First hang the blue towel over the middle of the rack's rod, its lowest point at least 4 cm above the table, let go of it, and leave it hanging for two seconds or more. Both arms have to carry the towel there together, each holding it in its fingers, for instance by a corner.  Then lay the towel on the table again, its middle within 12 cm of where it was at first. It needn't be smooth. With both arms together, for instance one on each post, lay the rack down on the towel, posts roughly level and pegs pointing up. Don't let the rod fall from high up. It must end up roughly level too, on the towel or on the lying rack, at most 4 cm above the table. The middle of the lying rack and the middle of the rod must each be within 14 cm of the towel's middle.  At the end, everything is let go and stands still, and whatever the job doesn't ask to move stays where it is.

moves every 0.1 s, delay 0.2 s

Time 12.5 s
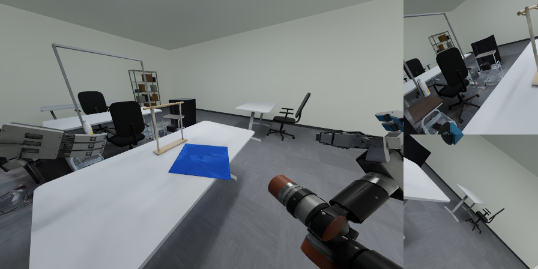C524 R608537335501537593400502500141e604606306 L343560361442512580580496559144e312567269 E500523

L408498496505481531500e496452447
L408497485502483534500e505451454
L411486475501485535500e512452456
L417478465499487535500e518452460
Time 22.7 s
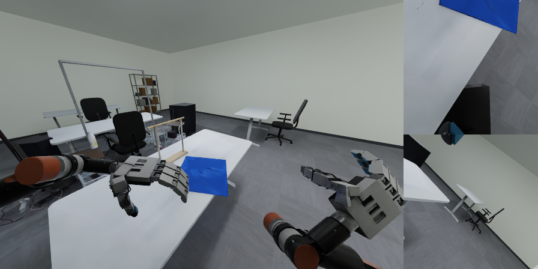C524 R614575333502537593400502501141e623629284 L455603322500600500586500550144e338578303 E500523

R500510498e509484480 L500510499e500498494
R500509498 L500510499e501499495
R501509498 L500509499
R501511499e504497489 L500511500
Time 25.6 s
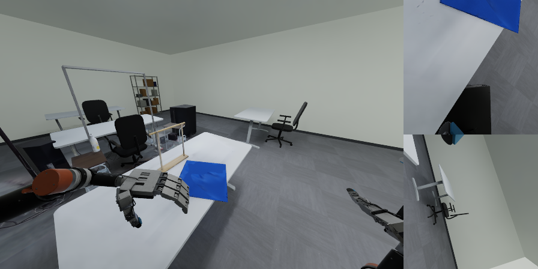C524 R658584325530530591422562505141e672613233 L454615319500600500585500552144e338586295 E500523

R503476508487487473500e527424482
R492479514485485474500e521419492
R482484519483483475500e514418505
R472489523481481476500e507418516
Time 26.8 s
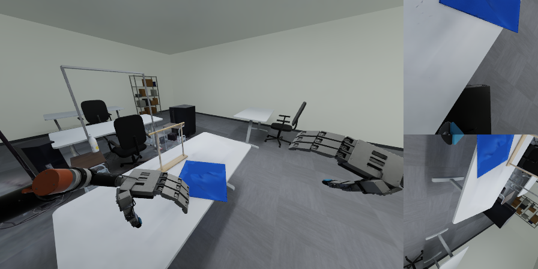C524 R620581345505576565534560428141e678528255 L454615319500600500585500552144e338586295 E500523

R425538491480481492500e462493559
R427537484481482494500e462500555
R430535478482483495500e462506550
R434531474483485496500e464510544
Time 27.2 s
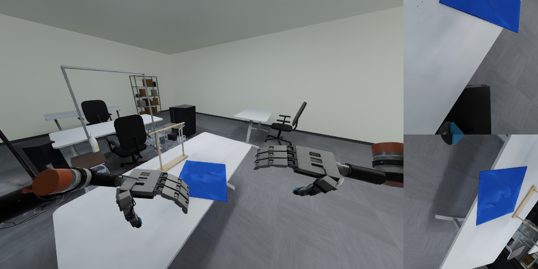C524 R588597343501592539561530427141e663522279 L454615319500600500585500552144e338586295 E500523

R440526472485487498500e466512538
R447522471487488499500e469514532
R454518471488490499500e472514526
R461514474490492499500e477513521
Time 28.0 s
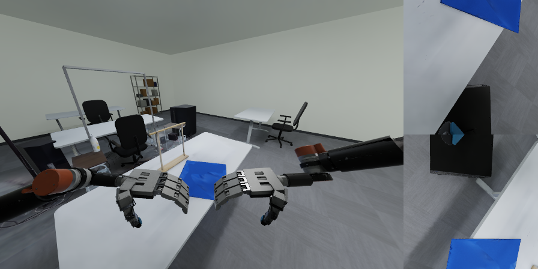C524 R547615321500600502584501445141e639530305 L454615319500600500585500552144e338586295 E500523

hold
hold
hold
hold
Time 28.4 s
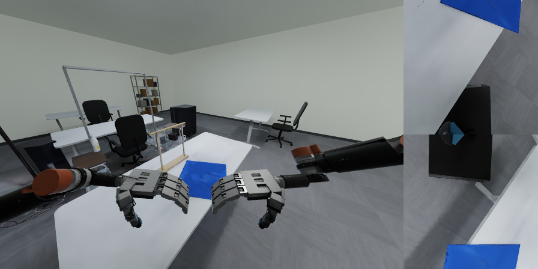C524 R545615319500600500584500446141e637531306 L454615319500600500585500552144e338586295 E500525

E500602
E500602
E500561
E500515
hold
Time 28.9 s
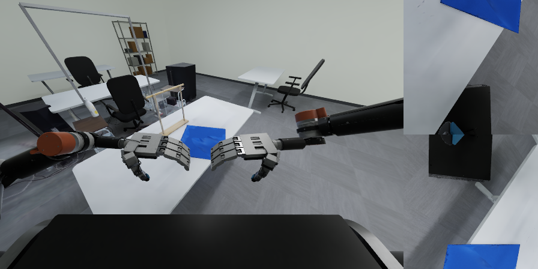C542 R541614315500600500583500445141e634530300 L451614316500600500586500551144e334585294 E500540

hold
R503504504500501500500
R506509507500502500500
R507510507500503500500
R507510507500504500500 Le503516497
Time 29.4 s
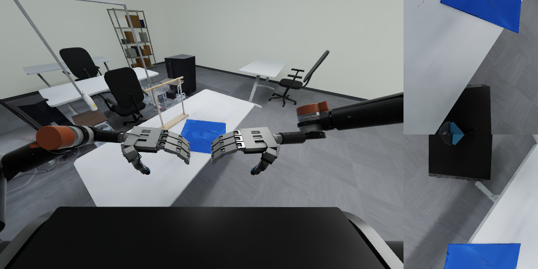C545 R542615316500600500583500444141e634530300 L451613316500600500586500551144e334585294 E500543

R507510507500504500500 Le505520496
R505508505
R506508505500502500500
R507509507500503500500
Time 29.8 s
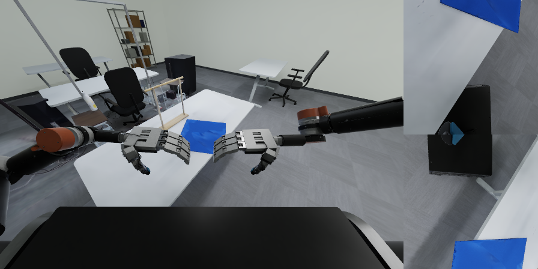C545 R545618319500600500580500440141e636533301 L451613315500600500586500550144e335588293 E500543

R507510508500503500500 Le507521496
R507510507500503500500 Le508523495
R507510507499504500500
R507510507499504500500
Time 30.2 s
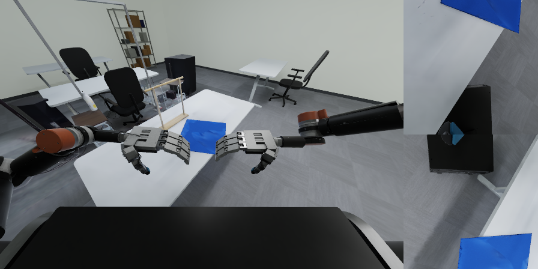C545 R548622322500600501578501437141e638537301 L451613315500600500586500550144e336591293 E500543

R507510507500503500500
R505507505 Le509522495
R505507505500502500500 Le511523495
R506509506500503500500
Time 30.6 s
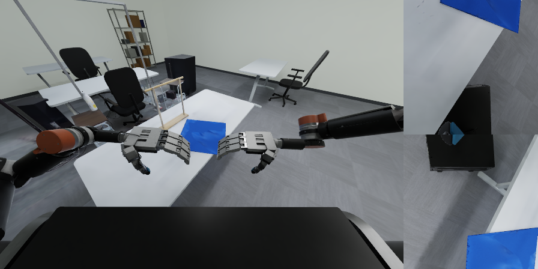C545 R550626325500600500575500433141e640540302 L451613316500600500586500550144e337594292 E500543

R507510507500504500500
R507510507500504500500
R507510507499503500500 Le508515496
R507510507499503500500 Le508514496
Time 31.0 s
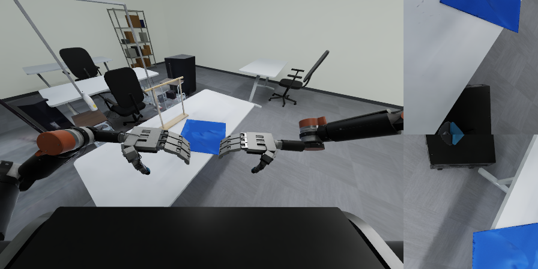C545 R552630327500600501572501430141e641542302 L451613315500600500586500550144e339597292 E500543

R506510507500503500500
R504506505
R505506505500502500500
R506509506500504500500
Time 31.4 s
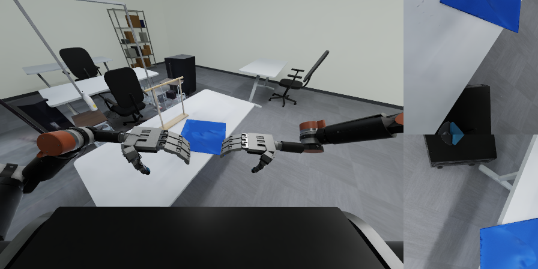C545 R555634330500600500568500427141e642546303 L451613315500600500586500550144e341601291 E500543

R507510507500504500500 Le506509498
R507510507500503500500 Le506510497
R507510507500503500500
R507510507500503500500
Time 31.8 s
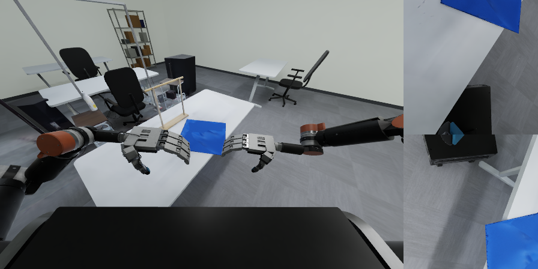C545 R558637333500600500565500424141e644549303 L451614316500600500586500551144e342602291 E500543

R507510507500503500500
R504507505
R504507505499503500500
R506508506500504500500 Le506509498
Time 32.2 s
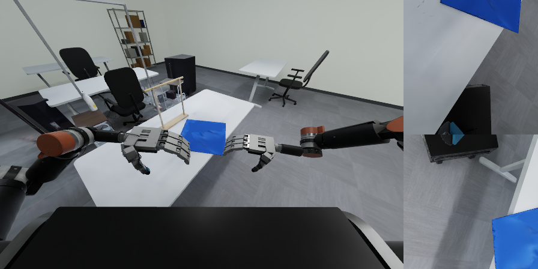C545 R561642336500600501562501421141e645553303 L451613315500600500586500551144e343603291 E500543

R507510507500503500500 Le507509497
R507510507500503500500
R507510507500503500500
R507510507499503500500
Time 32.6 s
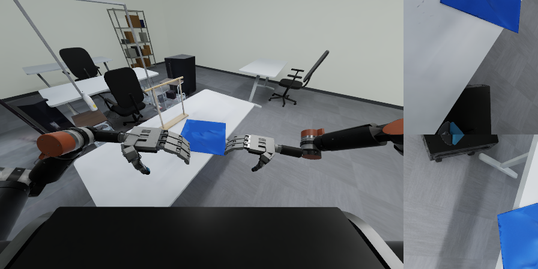C545 R563645339500600501558501418141e645556304 L451613315500600500586500551144e344605290 E500543

R507510507500503500500
R505506505
R505507505500503500500 Le506508498
R506509506500504500500 Le507509498
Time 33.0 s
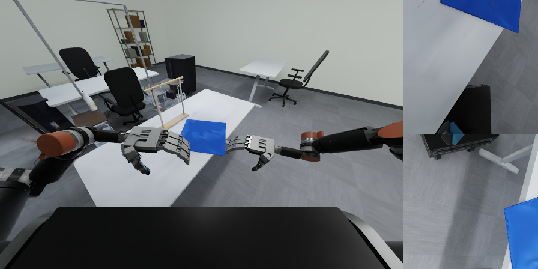C545 R566649342500600501554501416141e646559304 L451613316500600500586500551144e344606290 E500543

R507510506499503500500
R507510507500503500500
R506510507500503500500
R506510507499503500500
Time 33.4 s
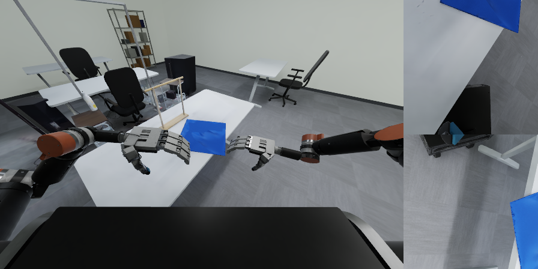C545 R568653345500600500550500414141e646562304 L451613315500600500586500551143e346607290 E500543

R507510507500503500500
R505506504 Le506507498
R505507505500503500500 Le507508498
R506509507500504500500
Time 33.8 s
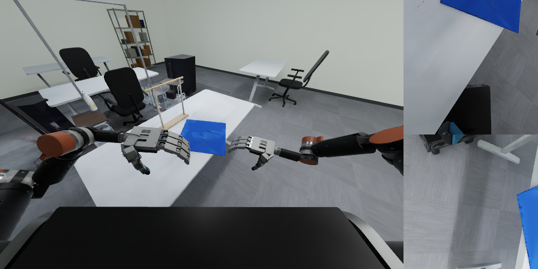C545 R571657348500600500547500412141e646566304 L451614316500600500586500551143e346608290 E500543

R506510506500503500500
R506510507500503500500
R507510507500503500500
R507510507500503500500
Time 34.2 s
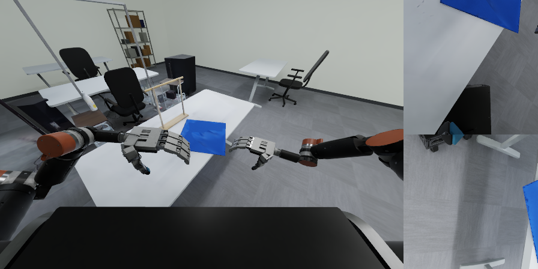C545 R573660351500600501542501409141e646569304 L451613315500600500586500551143e347609289 E500543

R507510507499503500500
R504507504 Le506507498
R503507504500502500500 Le507507498
R504510506500503500500
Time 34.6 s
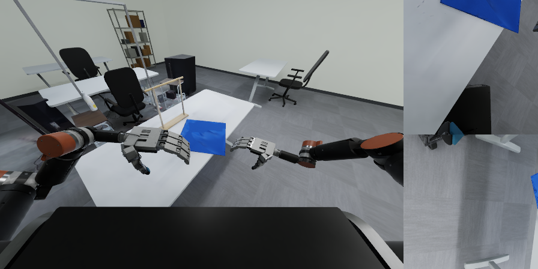C545 R576664353500600500538500408141e646573304 L451614316500600500586500551143e348610289 E500543

R505512506500503500500
R504512505500503500500
R504512505500503500500
R505511506500503500500
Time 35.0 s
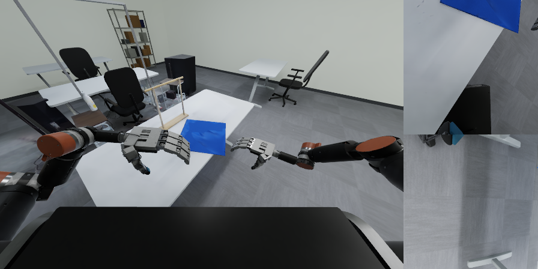C545 R578669356500600500535500406141e645577304 L451613315500600500586500551143e349611289 E500543

R504509505 Le506506498
R500510503500501500500 Le507506498
R498512501
R498512500500501500500
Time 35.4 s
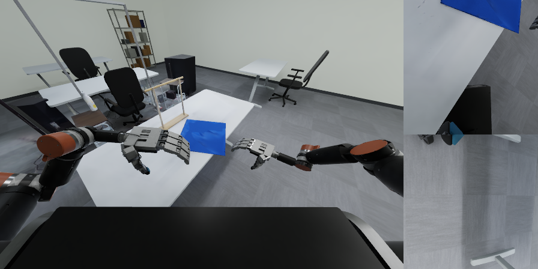C545 R580673358500600500531500405141e644581304 L451614316500600500586500551143e350612289 E500543

R498511501
R498509501
R499508501500501500500
R499508500
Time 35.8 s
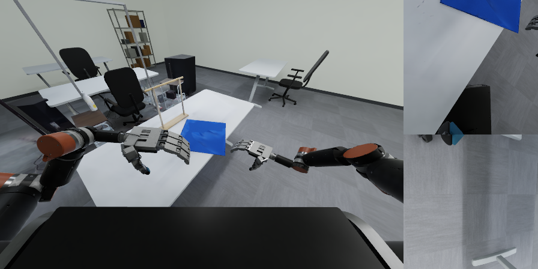C545 R579678359500600501530501405141e641585304 L451613316500600500586500551143e351613288 E500543

R499506500 Le506506498
R498505500 Le507506498
R498505500
R498504499
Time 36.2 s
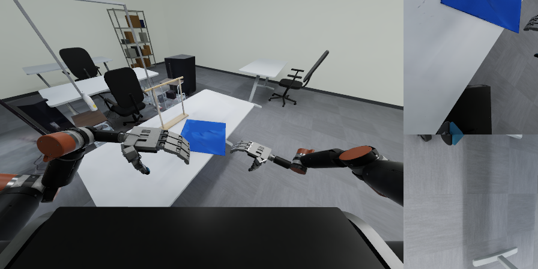C545 R579681359500600501529501404141e640588304 L451614316500600500586500551143e352614288 E500543

R498504499
R498504500
R498504500
R499503499
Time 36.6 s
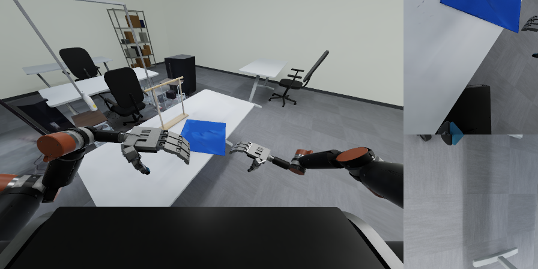C545 R578683359500600501529501404141e639590303 L451613316500600500586500551143e353614288 E500543

R499502499 Le506505498
R499502500 Le507505498
R499502500
R499502499
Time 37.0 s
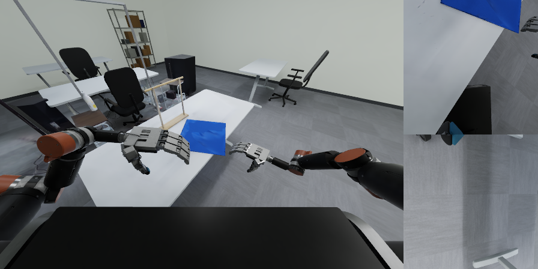C545 R577684359500600501529501404141e638591303 L451614316500600500586500551143e354615288 E500543

R499502499
R499502500
R499502500
R499502500
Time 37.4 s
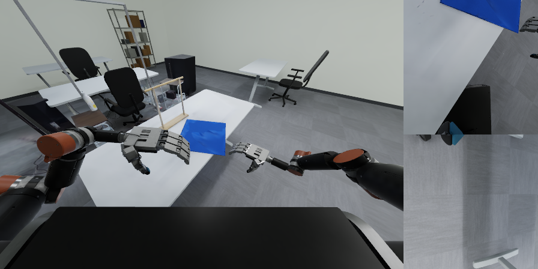C545 R577685359500600501529501404141e637592303 L451613316500600500586500551143e354615288 E500543

R499502500 Le506504498
R499502499 Le506505498
R499502499
R499502500
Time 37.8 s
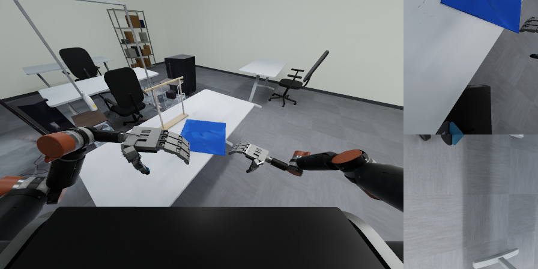C545 R576686359500600501529501404141e637593303 L451614316500600500586500551143e356616288 E500543

hold
hold
hold
hold
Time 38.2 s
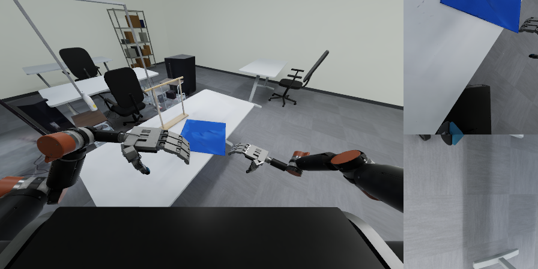C545 R576686359500600501529501404141e636594303 L451613316500600500586500551143e356616287 E500543

hold
R494500497
R489500495
R487500495
R488500494
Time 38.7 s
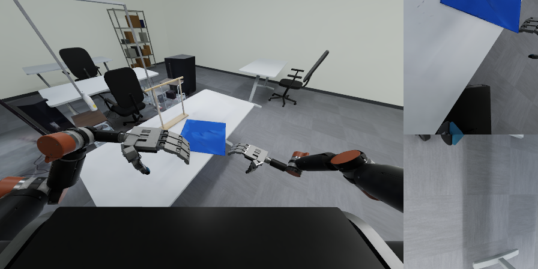C545 R574687358500600501529501404141e636594303 L451613316500600500586500551143e356617287 E500543

R488500493
R487500493
R491499495
R492499495 Le506504498
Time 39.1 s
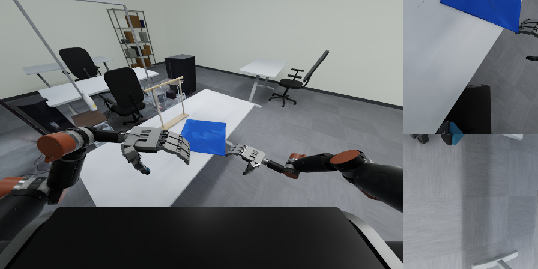C545 R569687355500600501529501404141e636594303 L451613316500600500586500551143e356617287 E500543

R490500494 Le507505498
R488500492
R488500491
R493500495
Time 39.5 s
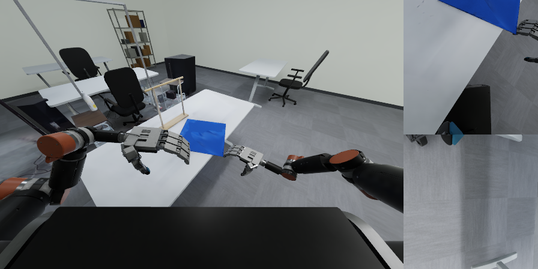C545 R565687353500600501529501404141e635594304 L451613316500600500586500551143e358618287 E500543

R493500496
R490500494
R488500492
R487500492
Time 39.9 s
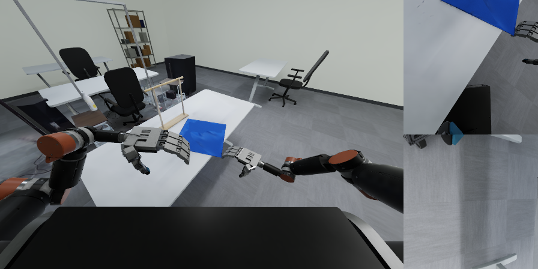C545 R561687351500600501529501404141e635594304 L451613316500600500586500551143e358618287 E500543

R492499495
R492499496 Le506504498
R489500495 Le507504498
R487500493
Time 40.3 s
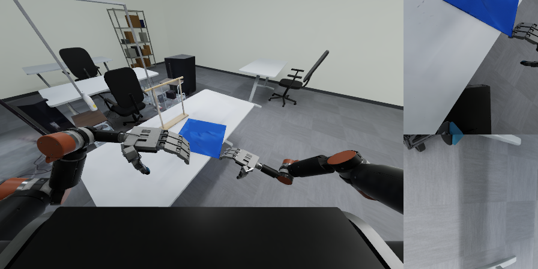C545 R557687348500600501529501404141e634595304 L451614316500600500586500551143e358618287 E500543

R488500493
R493500496
R492500497
R488500495
